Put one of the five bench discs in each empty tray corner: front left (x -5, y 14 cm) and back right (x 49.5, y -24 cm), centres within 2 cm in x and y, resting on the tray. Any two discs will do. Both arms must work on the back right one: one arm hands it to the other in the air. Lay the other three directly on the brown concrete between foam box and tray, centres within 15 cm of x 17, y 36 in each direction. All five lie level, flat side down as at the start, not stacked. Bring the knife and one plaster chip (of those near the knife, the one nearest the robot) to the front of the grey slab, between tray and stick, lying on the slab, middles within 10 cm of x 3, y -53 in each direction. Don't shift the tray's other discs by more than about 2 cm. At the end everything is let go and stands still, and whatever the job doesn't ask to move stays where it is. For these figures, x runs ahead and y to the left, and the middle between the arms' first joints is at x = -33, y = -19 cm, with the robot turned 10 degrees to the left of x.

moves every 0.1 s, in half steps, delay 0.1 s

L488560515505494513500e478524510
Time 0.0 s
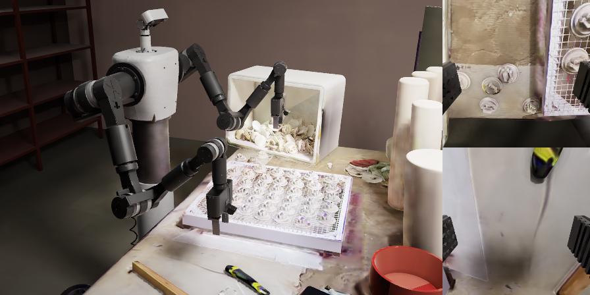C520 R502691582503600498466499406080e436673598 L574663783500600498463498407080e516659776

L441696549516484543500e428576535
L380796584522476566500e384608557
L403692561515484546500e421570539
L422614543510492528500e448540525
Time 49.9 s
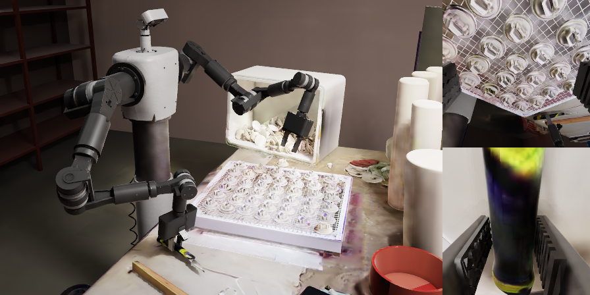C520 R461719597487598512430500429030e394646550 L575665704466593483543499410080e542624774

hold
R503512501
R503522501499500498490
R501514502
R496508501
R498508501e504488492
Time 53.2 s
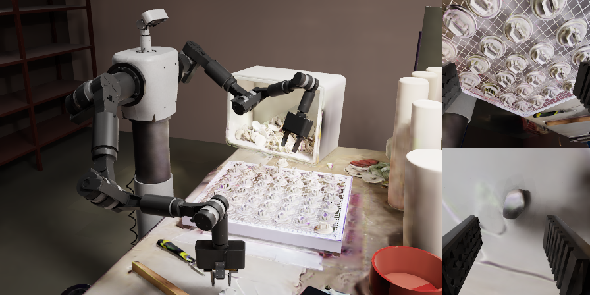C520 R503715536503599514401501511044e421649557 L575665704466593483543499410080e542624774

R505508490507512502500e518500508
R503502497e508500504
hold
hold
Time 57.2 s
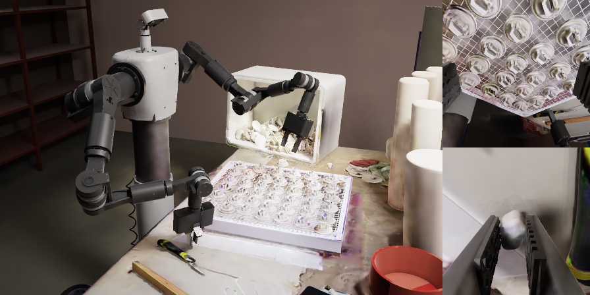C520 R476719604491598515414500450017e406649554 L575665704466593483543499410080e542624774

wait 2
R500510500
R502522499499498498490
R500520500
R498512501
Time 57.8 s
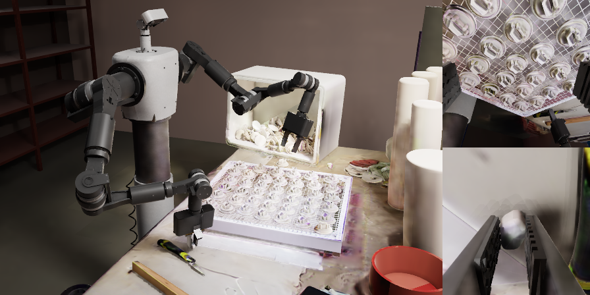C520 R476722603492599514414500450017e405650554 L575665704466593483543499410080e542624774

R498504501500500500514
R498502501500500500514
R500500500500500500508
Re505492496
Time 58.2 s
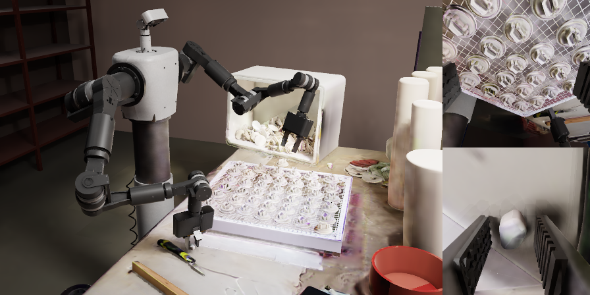C520 R476722603492599514414500450031e405650554 L575665704466593483543499410080e542624774

hold
hold
R511454494500500500530
R520408491500500500530
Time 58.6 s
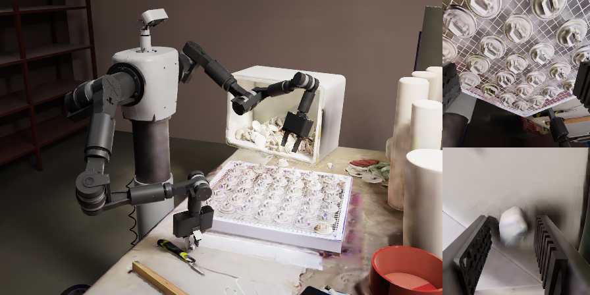C520 R475720604490598515414499449045e407648553 L575665704466593483543499410080e542624774

R531388485499500498514
R532388482
R524434489
R511480496e511480490
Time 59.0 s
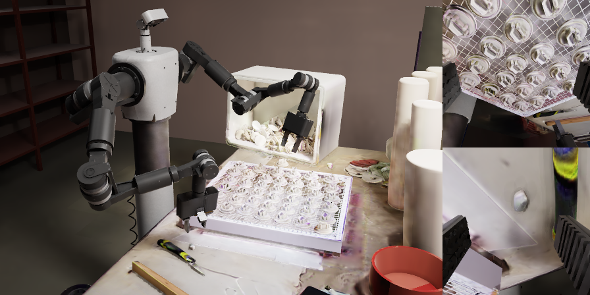C520 R481699601492599515414501449060e412642550 L575665704466593483543499410080e542624774

Re502488493
hold
hold
hold
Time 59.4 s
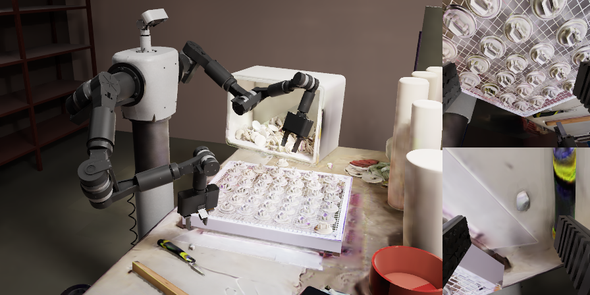C520 R480700601491599515414500449060e413641549 L575665704466593483543499410080e542624774

hold
hold
hold
hold
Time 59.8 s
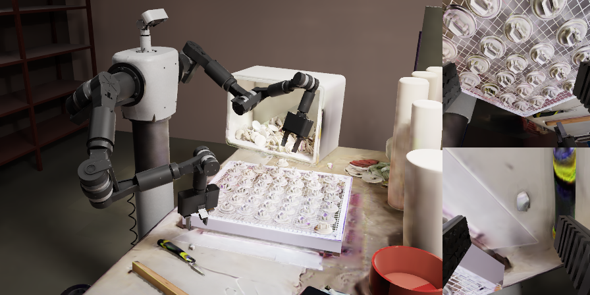C520 R481700601491599515414500449060e413641549 L575665704466593483543499410080e542624774

hold
hold
hold
hold
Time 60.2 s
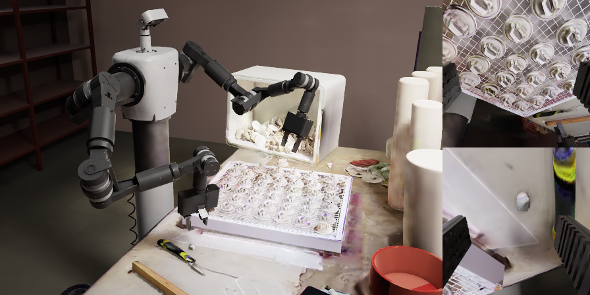C520 R481700601491599515414500449060e413641549 L575665704466593483543499410080e542624774

hold
hold
hold
hold
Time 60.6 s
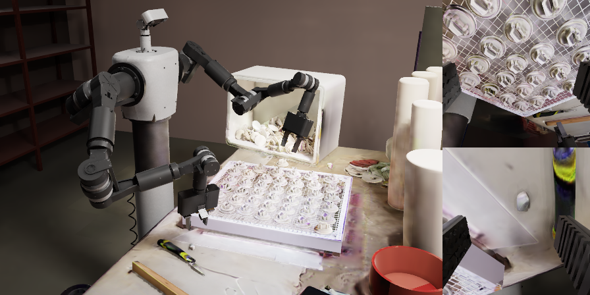C520 R481700601491599515414500449060e413641549 L575665704466593483543499410080e542624774

done
